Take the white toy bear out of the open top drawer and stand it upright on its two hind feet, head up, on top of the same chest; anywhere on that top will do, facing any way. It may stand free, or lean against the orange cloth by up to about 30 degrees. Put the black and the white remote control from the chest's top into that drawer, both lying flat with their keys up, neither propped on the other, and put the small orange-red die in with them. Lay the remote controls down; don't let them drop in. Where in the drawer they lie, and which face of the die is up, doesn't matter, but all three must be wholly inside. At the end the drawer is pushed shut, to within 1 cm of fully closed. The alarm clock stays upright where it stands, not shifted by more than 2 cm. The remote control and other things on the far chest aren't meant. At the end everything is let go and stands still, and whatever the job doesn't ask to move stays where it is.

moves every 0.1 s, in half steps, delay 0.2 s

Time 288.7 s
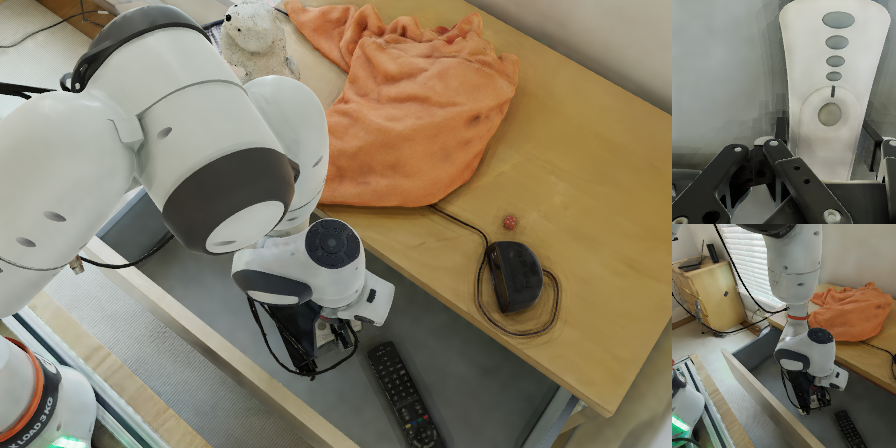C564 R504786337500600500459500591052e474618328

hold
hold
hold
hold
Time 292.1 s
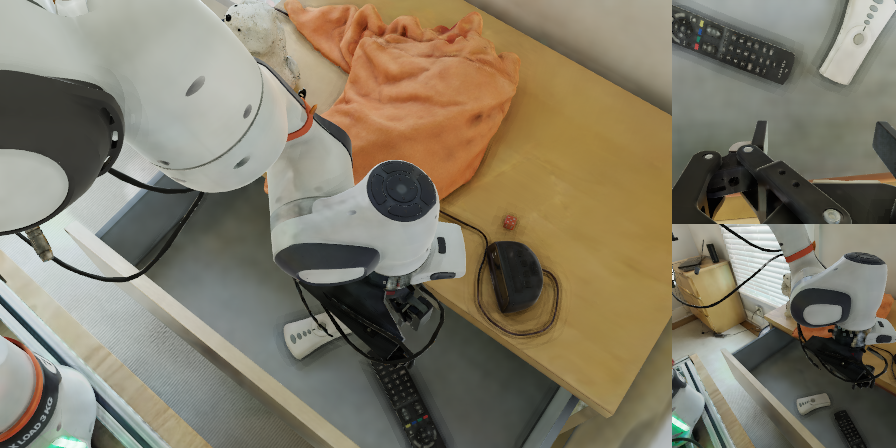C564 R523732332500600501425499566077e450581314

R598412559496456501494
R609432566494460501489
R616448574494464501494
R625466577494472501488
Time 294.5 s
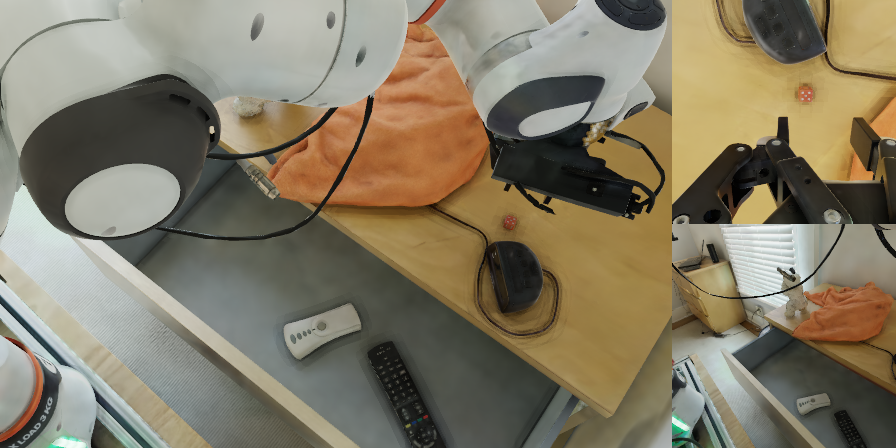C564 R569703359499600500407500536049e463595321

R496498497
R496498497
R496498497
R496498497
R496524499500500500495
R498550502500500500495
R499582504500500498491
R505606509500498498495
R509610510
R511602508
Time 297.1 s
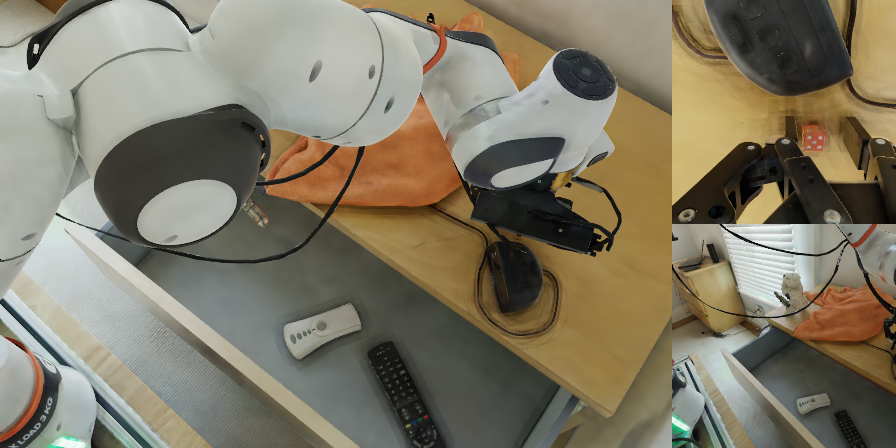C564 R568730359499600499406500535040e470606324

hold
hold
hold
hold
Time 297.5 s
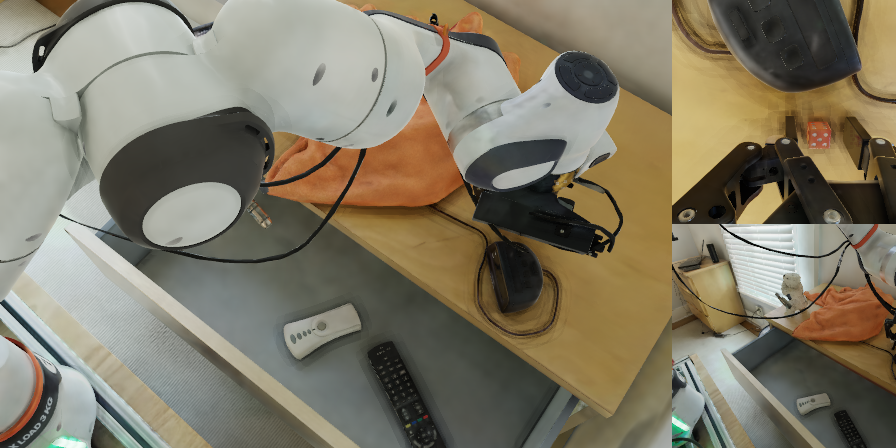C564 R568730359500600500406500535040e470606324

hold
R498500500500500500460
R498500500500500500460
R498500500500500500463
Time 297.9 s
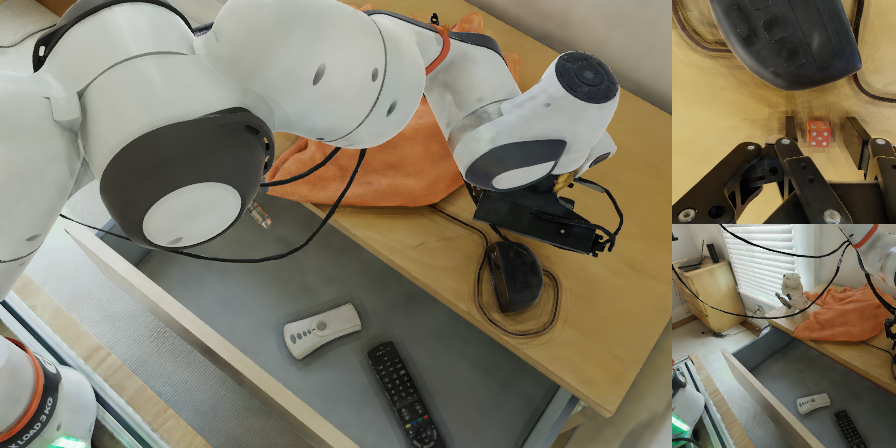C564 R568730359500600500406500535037e470606324

R496502497500500500473
R494502497498500500482
R494502497498500500486
R494502497498500500486
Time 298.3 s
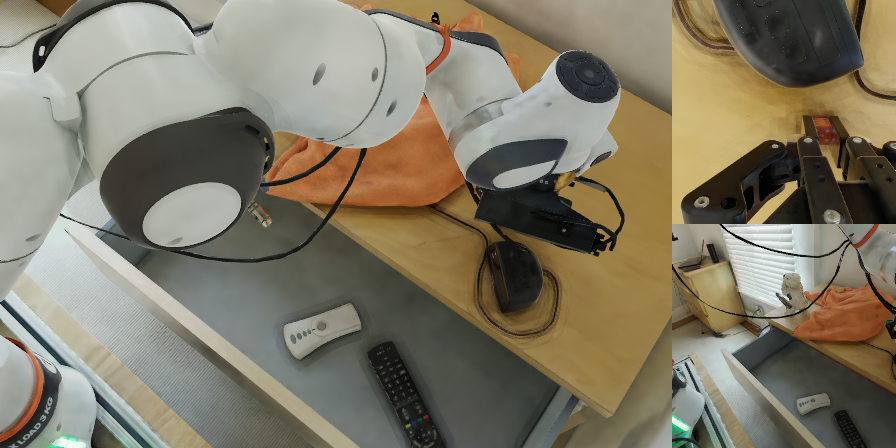C564 R569729360500600500406500535015e470606324

R494502497498500500486
R494502497
R494502497
R494502497
R494502497
R494472497
R495444495
R490400484
R487358469
R469356430498512502490
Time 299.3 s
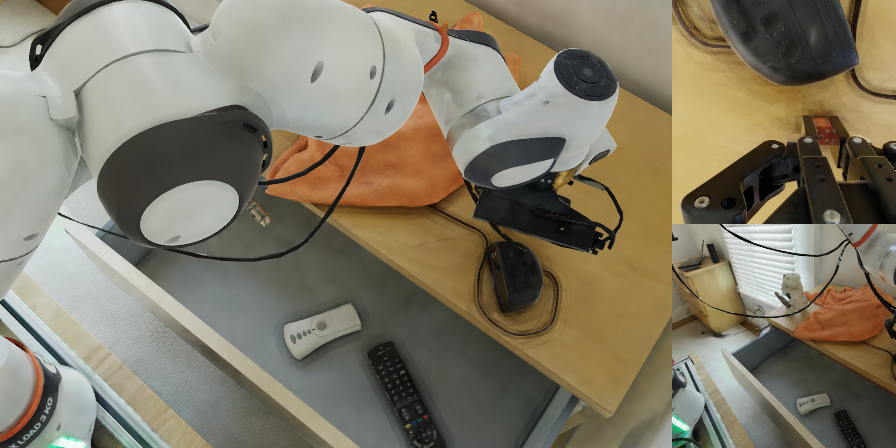C564 R568727360500600501406500535015e469603323

R450368397498522502490
R435414366497534504490
R424452348499542504490
R428488346500548502490
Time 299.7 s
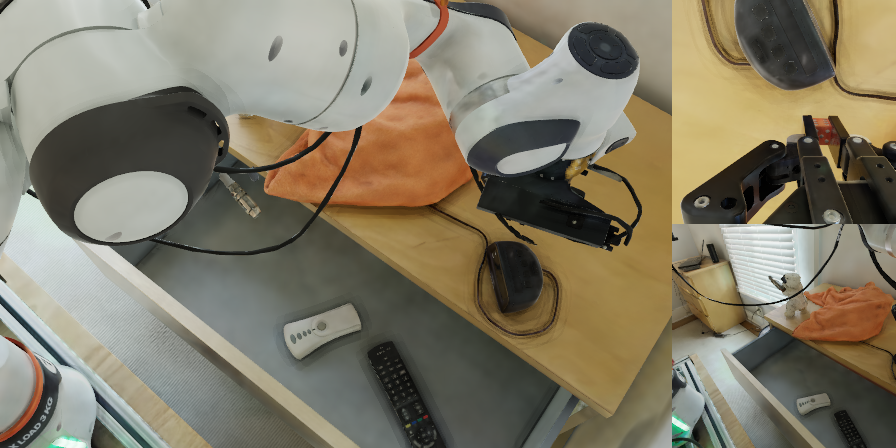C564 R565711350501600500409501541015e463593318

R435510350500552500490
R447534364502554498490
R460552374502556498490
R475574393505552497490
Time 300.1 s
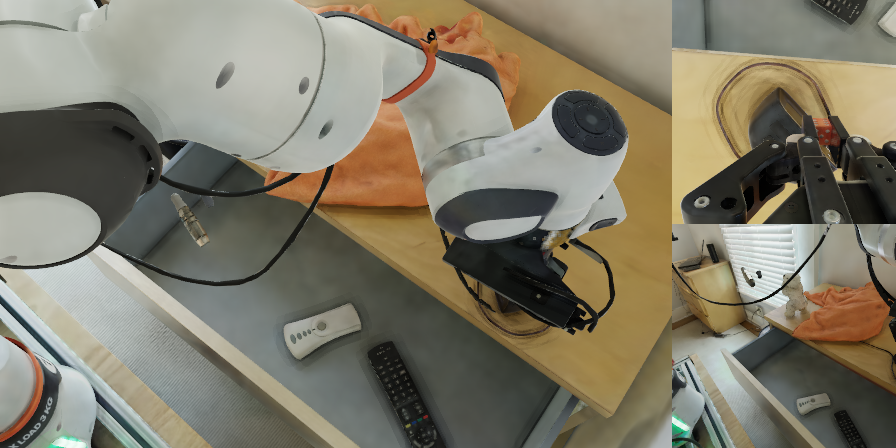C564 R555715324499600498423500564015e458586311

R490588403503550496490
R503608419503538496490
R514622429501528496490
R522636443502518498490
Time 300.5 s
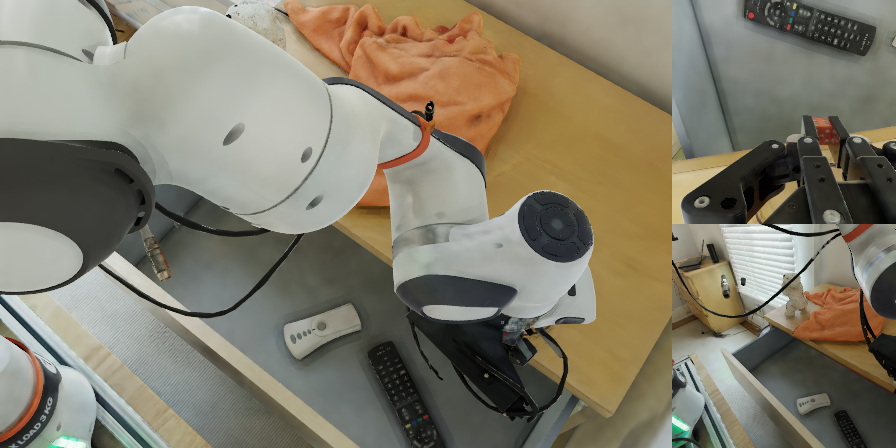C564 R550727310499600499437500578015e461588308

R527642456502510498490
R534648467505506497490
R543650473505502497490
R546650481505502497490
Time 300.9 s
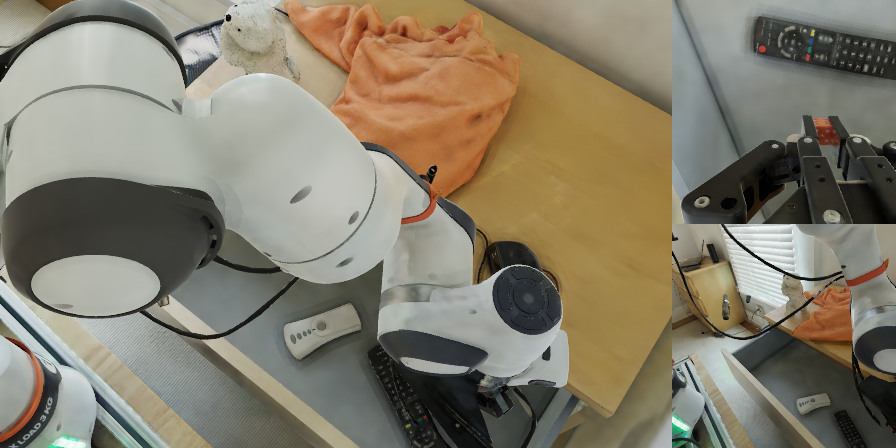C564 R548750300498600498443501582015e472600307

R547648485505500497490
R546632493505500497490
R545616499507500495490
R544590503507502495490
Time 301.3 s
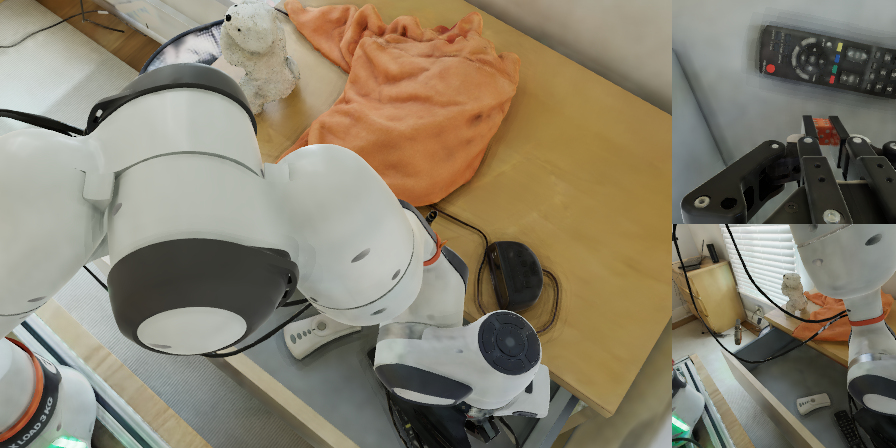C564 R548769297498600497443501582015e480612306

R544572505507502495490
R544554505507502495490
R541542507507502495490
R538532506505502497490
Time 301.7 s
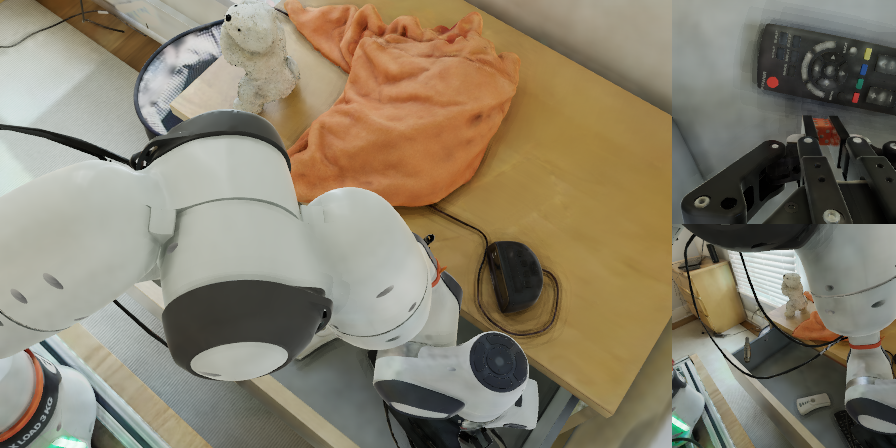C564 R549782296498600497443501582015e485623305

R536526506505500497490
R534516505505500497490
R533508507505502497490
R531504507505502497490
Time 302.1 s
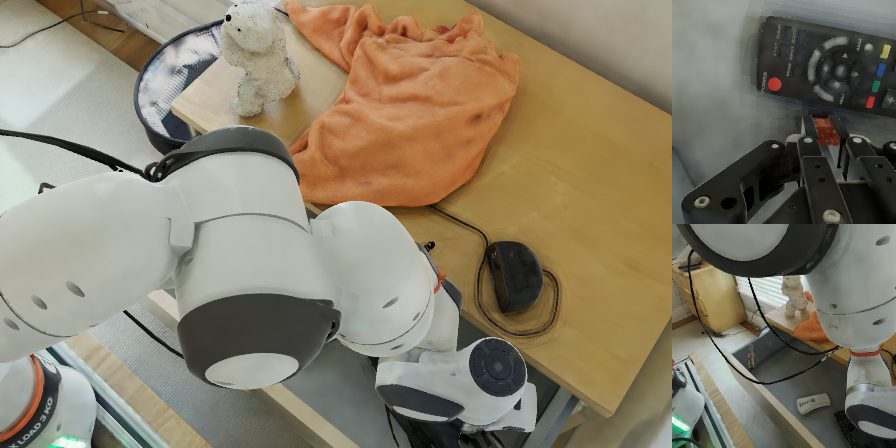C564 R550786296498600498443501582015e486628304

R529504507505502497490
R527504506505502497490
R527504506505502497490
R524504504
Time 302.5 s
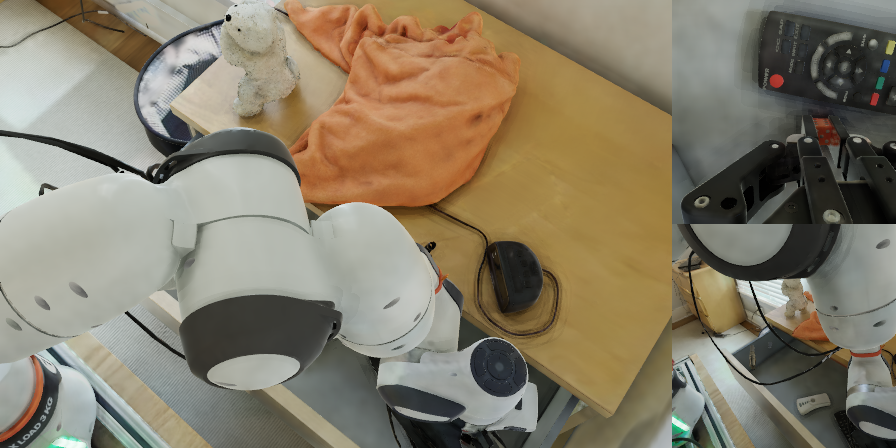C564 R551786296499600498443501582015e486629304

R516504503
R506504499
hold
R496504499
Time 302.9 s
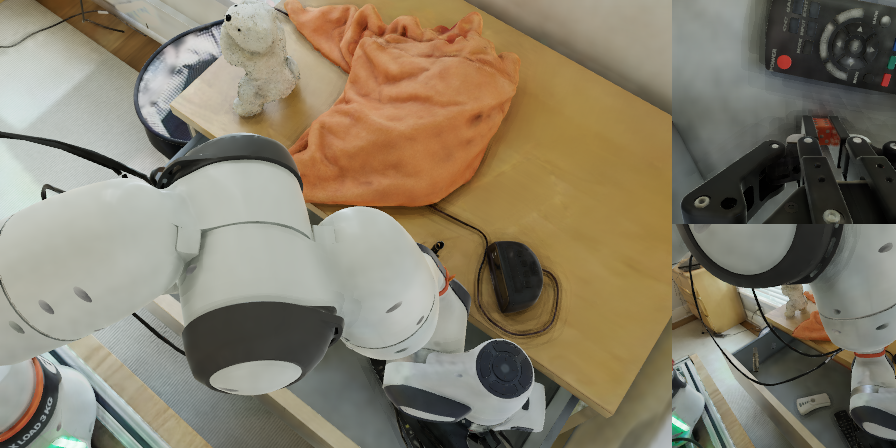C564 R555786297501600499444501583015e486630303

R494504501
R494504501
R494504501
R494504501
R494504501
R494504501
R494504501
R494504501500500502536
R494504501500500502536
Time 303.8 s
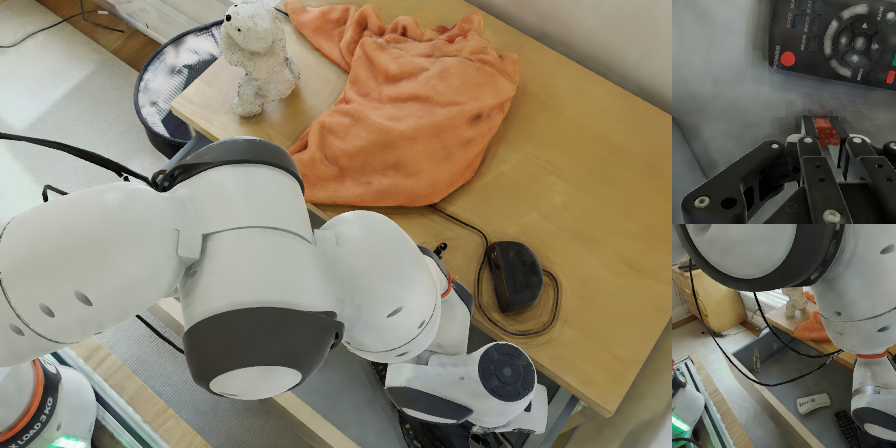C564 R555786297501600500444500583015e487630303

R494504501500500502534
R496502501500500502526
R498502502500500500517
R500500500500500500508
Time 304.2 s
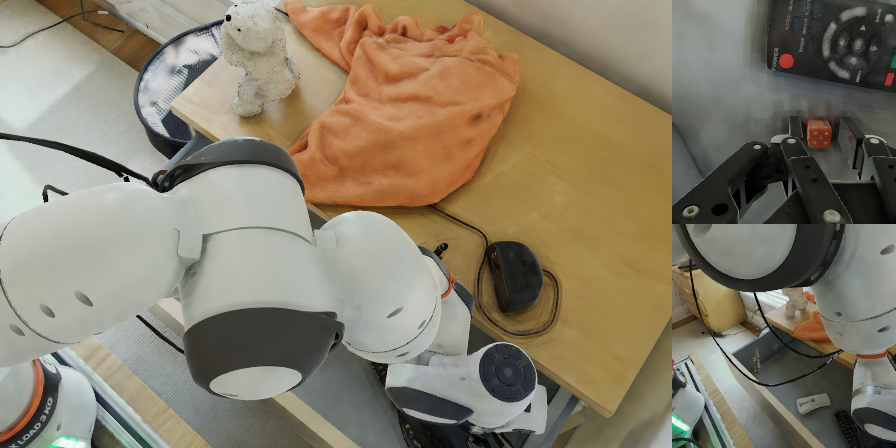C564 R554787297499600500444499583042e487630303

R500500500
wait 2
R500478500
R500456500
R494420499
R486384500
R462348496500498502500
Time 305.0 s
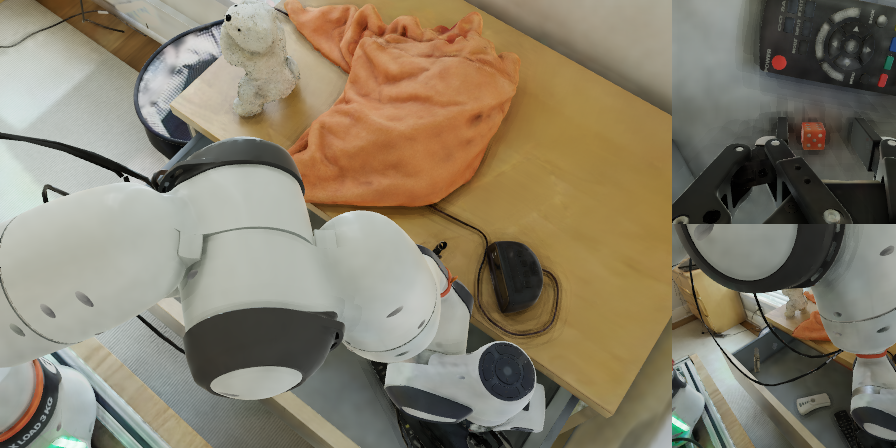C564 R554786298499600501444499583051e486626303

R436322494499496504500
R405316486499492506487
R382316481499488508487
R364326474498484510476
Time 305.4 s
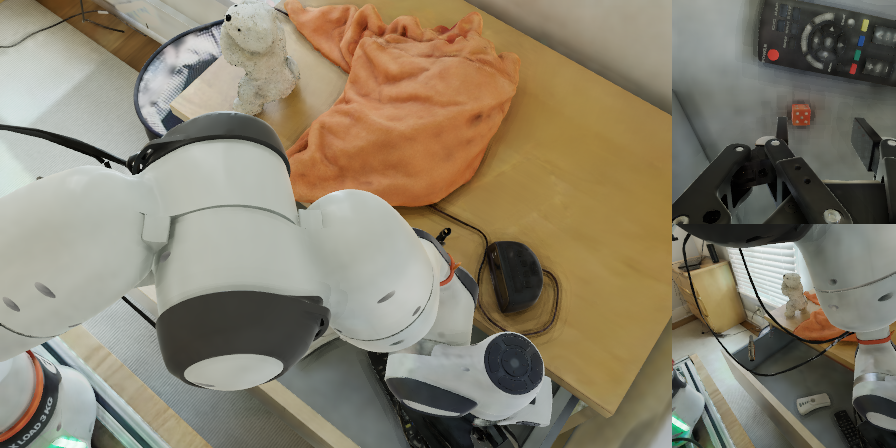C564 R551771298498600502443497582048e481615302

R353334468498482510485
R348344463498480510472
R345352458498480510480
R339364453500480510480
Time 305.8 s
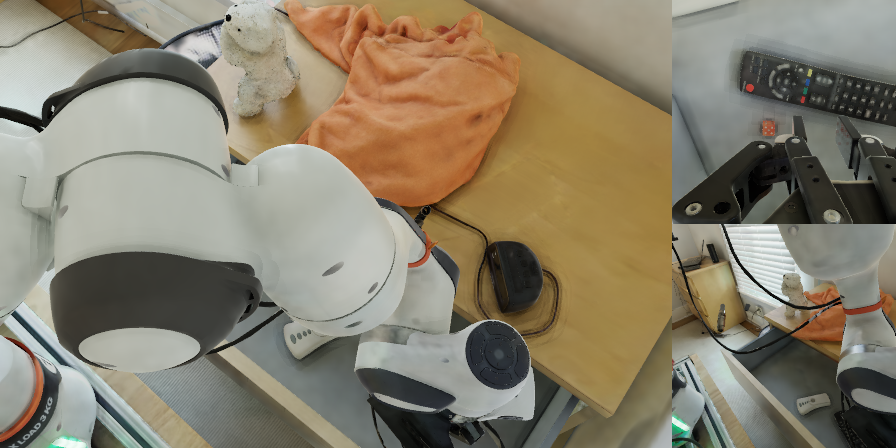C564 R535753296492600503437493577020e470596300

R336374451500480510490
R330398450501480508491
R326418449501480508500
R324458459501480506500
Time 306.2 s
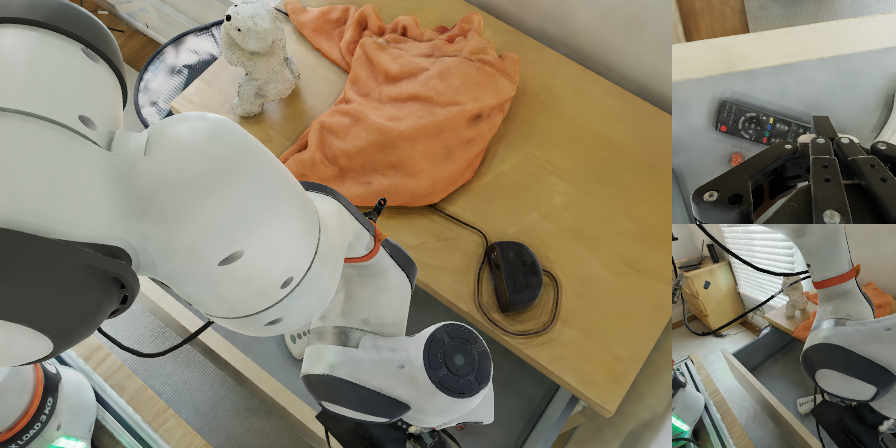C564 R515739290485599502430488571000e457582297

R327492468501482506500
R355522484502484502500
R383544495500488500500
R424546504499492496500
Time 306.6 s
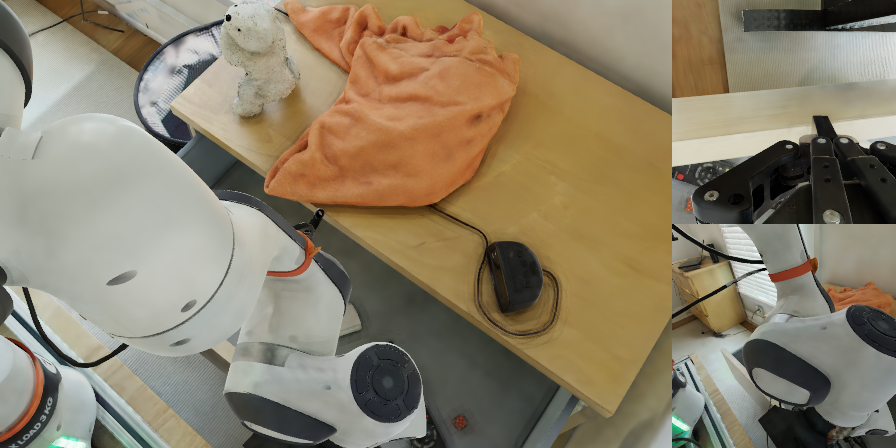C564 R492739285478597502426481564000e449576295

R456544511499496494500
R482534509499498494500
R495524507499500494500
R502510500499500494500
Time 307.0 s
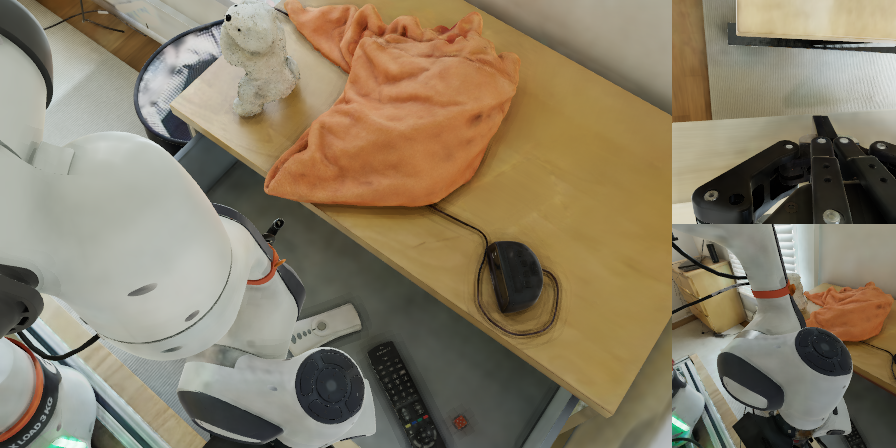C564 R482747286476597501423481561000e452578295

R509498497499502492500
R511490496499502492500
R511488496499502492500
R509486495499502492500
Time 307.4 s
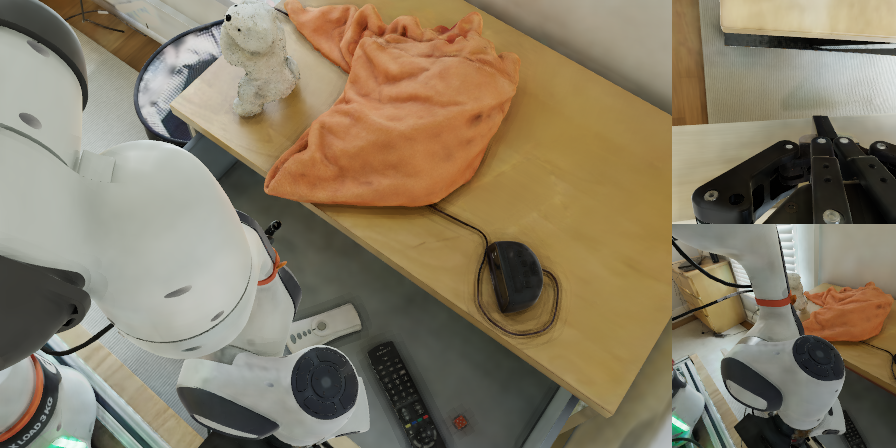C564 R481749287476597501423480561000e455581295

R507486495501502492500
R505486497
R498486498
R496488499
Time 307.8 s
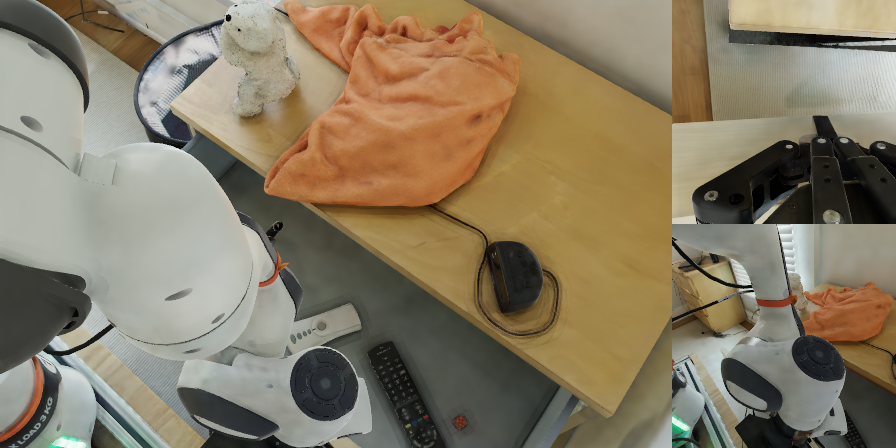C564 R483749286478598501423482562000e455580295

R493488503
R495490503
R497494504
hold
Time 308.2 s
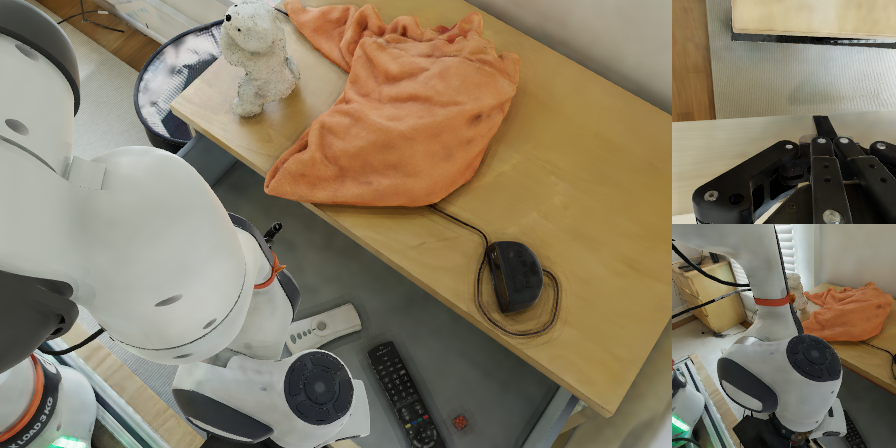C564 R482748286479598502423483562000e454580294

hold
hold
R500504500
R500504500
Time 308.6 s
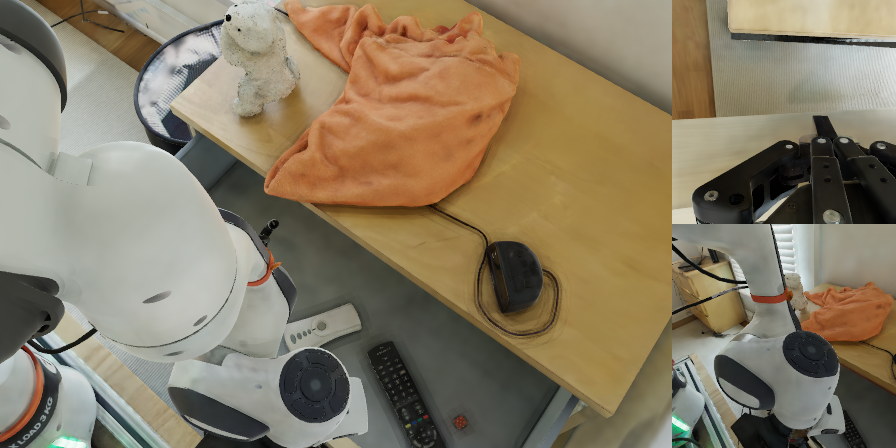C564 R482747287480598502423483562000e453579295

R500504500
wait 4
R505504505498498502500
R510506512
R517506519
R521506522495500503500
R523506522495502503500
R523506522495502503500
R525506522496502501500
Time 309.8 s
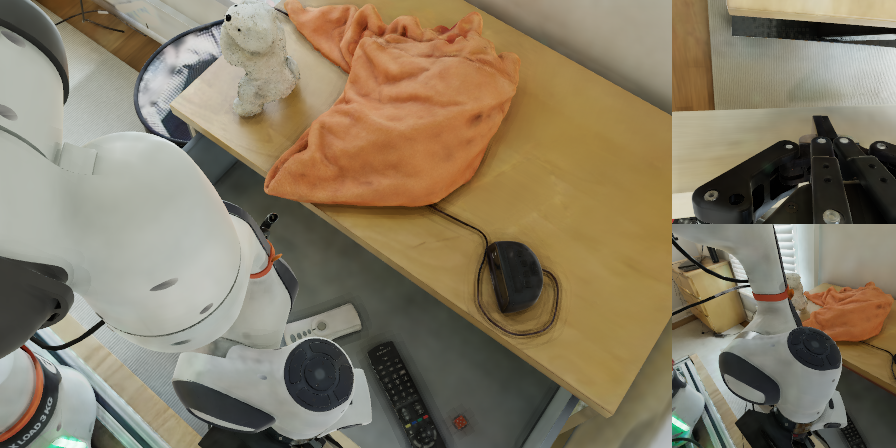C564 R484748290480598501422484561000e453579296

R529506523494502497500
R541504537495502491500
R554504553494502485500
R571504574496500477500
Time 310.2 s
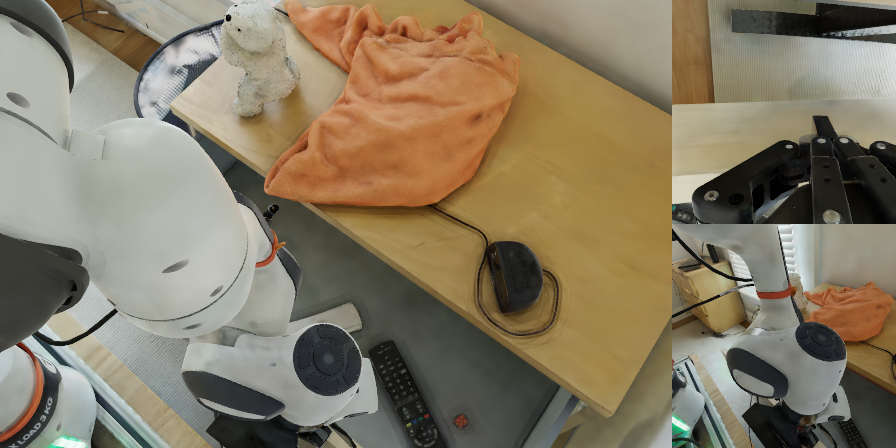C564 R485748292480598500422484561000e454580298

R582504591499500471500
R593502602501500470500
R596502609503502470500
R596502609505502470500
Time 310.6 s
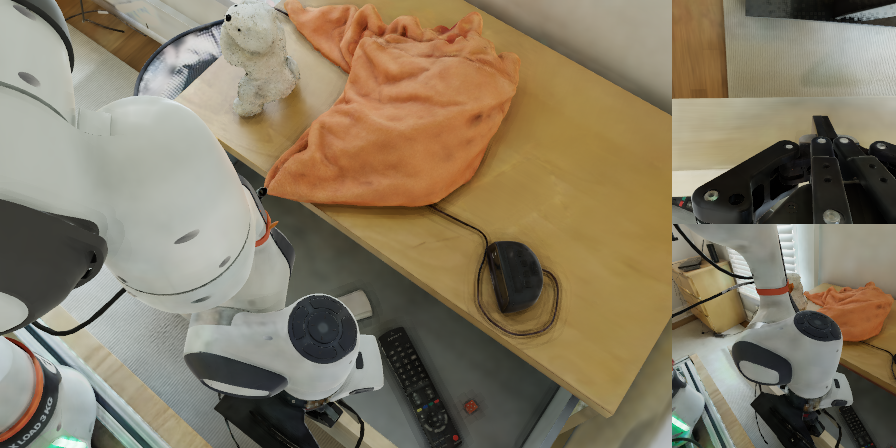C564 R492748301491600499421493561000e455581302

R594502609507502471500
R594502609509504471500
R592502608509504471500
R592502606511504471500
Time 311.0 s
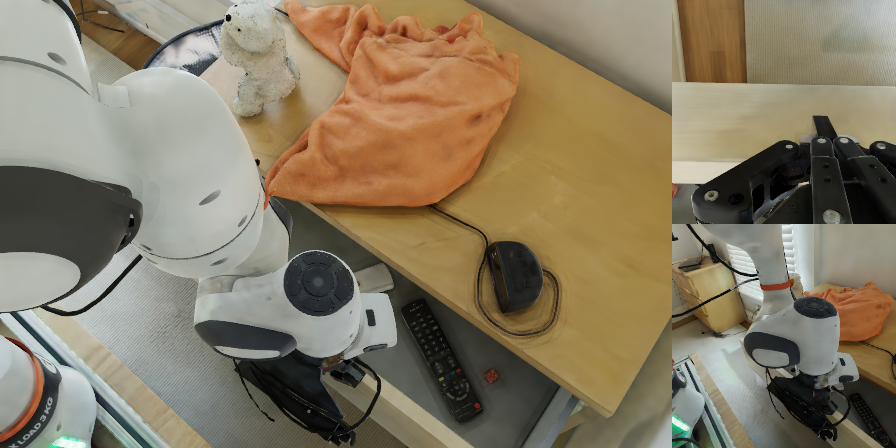C564 R503748313503600501420502560000e457584306

R590502606511502471500
R585500599512502474500
R580500592512502478500
R572500581511502480500
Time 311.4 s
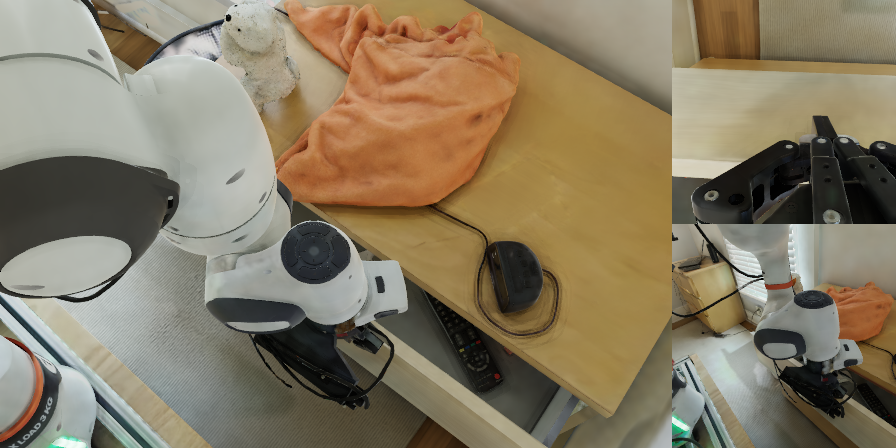C564 R512748325515599505421509561000e460587309

R565500571509504483500
R559500562509504483500
R553500557509504485500
R548498552508502487500
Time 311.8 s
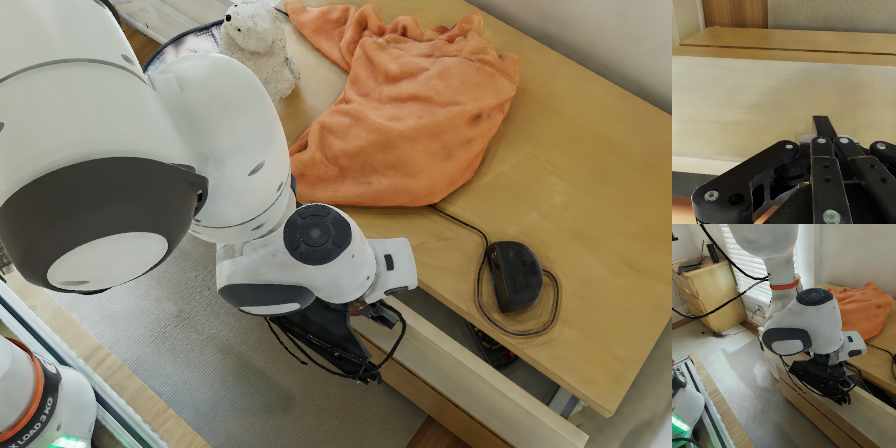C564 R519748333522597508422512561000e463590311

R545498548506502489500
R542498543506502489500
R540498541506502489500
R535498536506504491500
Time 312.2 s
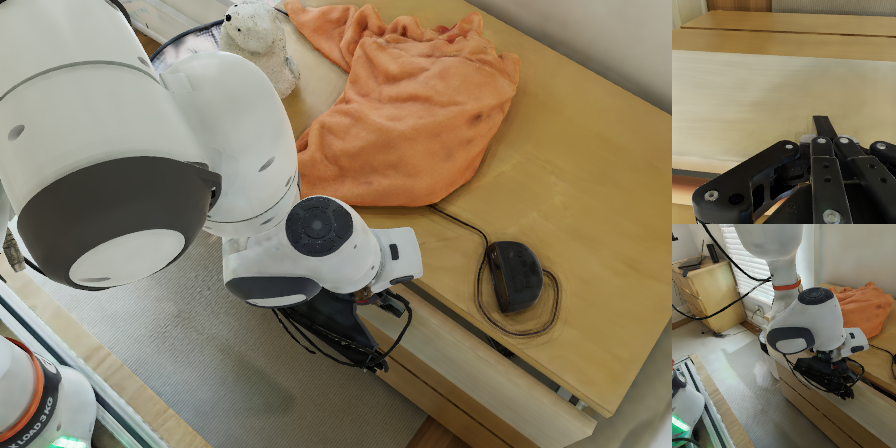C564 R522748337525596510422514561000e464592312

R529498531505504493500
R526498527505502495500
R524498524505502495500
R522498524503502494500
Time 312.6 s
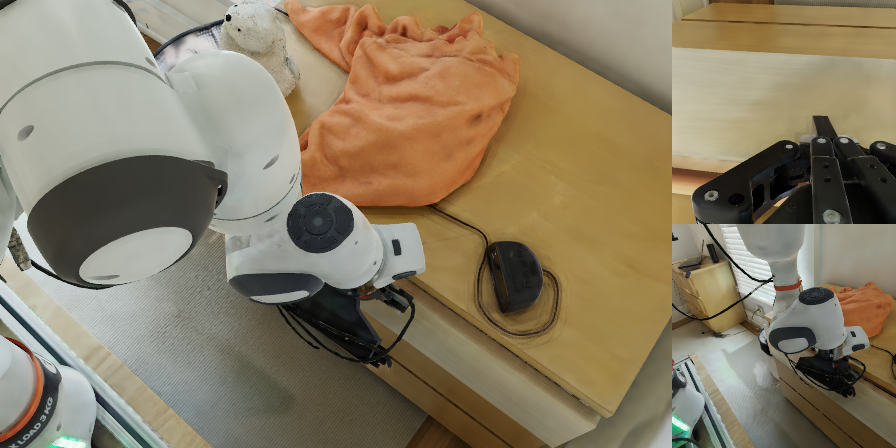C564 R523749339526596511423514562000e465593312

R522498524503502494500
R522498524503502494500
R519498519
R513498510
